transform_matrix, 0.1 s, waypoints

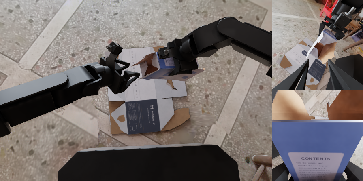R 466 -88 311, -6 42 -90, 99 16 1, 64. L 435 46 360, 33 -78 -53, -76 -56 34, 51. Camera 226 64 950, 23 -5 -97, -5 -100 4
right matrix: -0.147 0.987 -0.064 0.466 0.892 0.160 0.424 -0.088 0.429 0.005 -0.903 0.311; gripper: 0.064
left matrix: 0.562 -0.757 0.333 0.435 -0.288 -0.557 -0.779 0.046 0.775 0.342 -0.531 0.360; gripper: 0.051

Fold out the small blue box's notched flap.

right matrix: -0.145 0.987 -0.066 0.465 0.895 0.160 0.417 -0.088 0.422 0.002 -0.906 0.312; gripper: 0.050
left matrix: 0.677 -0.662 0.323 0.437 -0.228 -0.605 -0.763 0.054 0.700 0.442 -0.560 0.361
